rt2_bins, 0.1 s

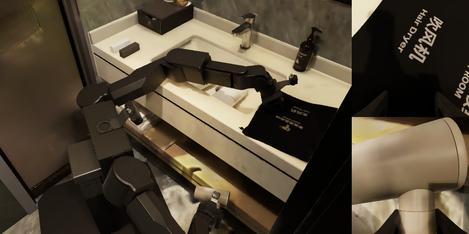R 438 -252 -375, 61 44 -66, 60 -80 2, 35. L 740 -139 15, 55 -30 -78, -48 -88 0, 46. Base. Camera 62 -705 760, 28 64 -71, 92 -40 0

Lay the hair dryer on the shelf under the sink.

0 131 123 124 124 132 119 255 128 128 128 128 128 128 136 128 128 128
